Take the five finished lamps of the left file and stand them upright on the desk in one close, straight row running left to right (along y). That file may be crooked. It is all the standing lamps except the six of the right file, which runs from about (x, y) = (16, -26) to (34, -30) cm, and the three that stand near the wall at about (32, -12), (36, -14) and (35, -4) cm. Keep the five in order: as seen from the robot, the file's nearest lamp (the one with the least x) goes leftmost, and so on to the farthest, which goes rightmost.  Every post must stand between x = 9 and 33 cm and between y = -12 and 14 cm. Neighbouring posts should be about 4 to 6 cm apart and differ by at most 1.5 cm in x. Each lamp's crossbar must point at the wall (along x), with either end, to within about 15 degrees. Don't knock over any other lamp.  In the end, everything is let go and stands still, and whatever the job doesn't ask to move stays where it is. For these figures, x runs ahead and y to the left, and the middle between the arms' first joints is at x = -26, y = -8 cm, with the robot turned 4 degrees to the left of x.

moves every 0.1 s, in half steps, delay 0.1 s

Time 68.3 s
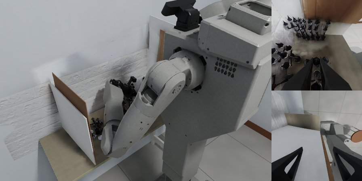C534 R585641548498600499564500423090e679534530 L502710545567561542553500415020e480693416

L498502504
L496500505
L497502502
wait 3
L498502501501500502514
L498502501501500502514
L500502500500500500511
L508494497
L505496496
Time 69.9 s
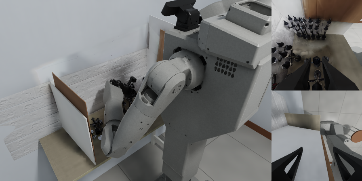C534 R585641548498600499564500423090e679534530 L502709545567561542553500415032e481693415

L506448491503476498500
L515458474505468496500
L535480454501464494500
L545494447500464493500
L540492450501464494500
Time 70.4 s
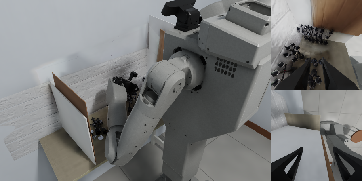C534 R585641548498600499564500423090e679534530 L504698540554559560574501432032e488696405

L525494469502476496500
L528494474504478495500
L522498476502474496500
L516488481503476498500
L523496480502478496500
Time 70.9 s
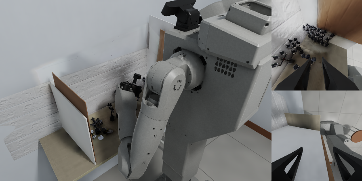C534 R585641548498600499564500423090e679534530 L508695534540555573587502451032e504700394

L514496485502478496500e583510478
L514494485502480496500e586508481
L516496488502484496500
L512492489503474498500
L509490488503464498500
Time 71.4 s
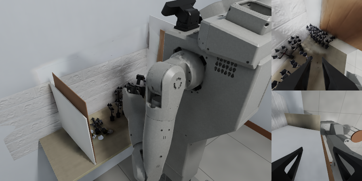C534 R585641548498600499564500423090e679534530 L509694531526554580595502468032e521702389

L513492490504478495500
L515498494501494494500
L503502498e513500500
L490500500e507500502
hold
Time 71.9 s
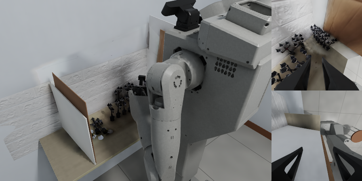C534 R585641548498600499564500423090e679534530 L511694529518553583598501478032e533702387

hold
hold
hold
hold
hold
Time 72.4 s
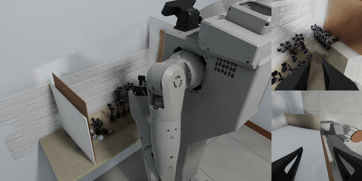C534 R585641548498600499564500423090e679534530 L511693529519553583598500478032e533702387

hold
hold
hold
hold
hold
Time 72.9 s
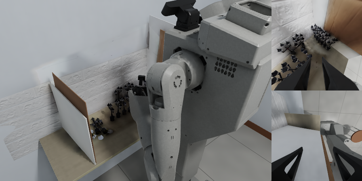C534 R585641548498600499564500423090e679534530 L511693530519552583598500478032e533702387

hold
hold
hold
hold
hold
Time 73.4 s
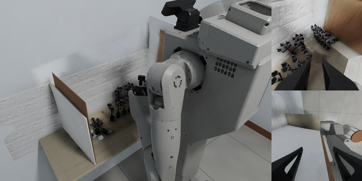C534 R585641548498600499564500423090e679534530 L511693530519552583598500478032e533702387

done
